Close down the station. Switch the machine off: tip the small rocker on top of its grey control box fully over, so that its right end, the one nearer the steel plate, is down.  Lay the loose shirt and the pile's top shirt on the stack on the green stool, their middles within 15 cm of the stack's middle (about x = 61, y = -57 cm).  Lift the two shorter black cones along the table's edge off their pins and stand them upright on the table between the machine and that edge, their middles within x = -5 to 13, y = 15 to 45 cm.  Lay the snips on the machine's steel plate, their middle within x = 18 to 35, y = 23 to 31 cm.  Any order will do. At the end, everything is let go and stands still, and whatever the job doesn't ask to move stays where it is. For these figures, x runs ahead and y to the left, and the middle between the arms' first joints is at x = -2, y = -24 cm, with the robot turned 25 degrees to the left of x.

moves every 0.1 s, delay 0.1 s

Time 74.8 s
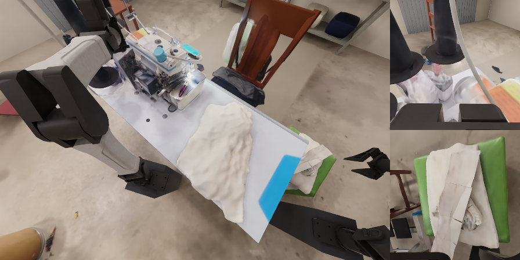C566 R713674273496592538555534424074 L418588391469537588594500534000

L502516494496500500500
L502516494496500499500
L502516494496500499500
L502513495497500499500
L502513495497500499500
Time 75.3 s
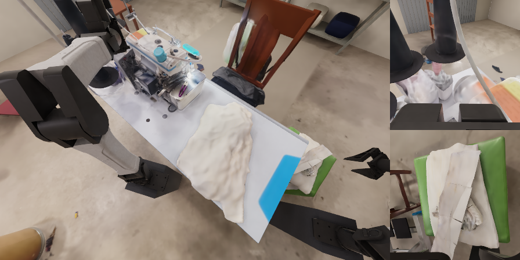C566 R713674273496592538555534424074 L418589391469537588594500534000

L504514493497500499500
L505516491496500499500
L507516489496500499500
L507516488495499499500
L508516486495499499500
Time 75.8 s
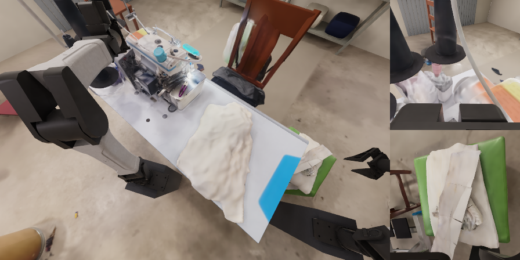C566 R713674273496592538555534424074 L418589391469534589594499534000

L510516485494500499500
L511515485494500499500
L512514485494500499500
L512508484495500499500
L511500484496500499500
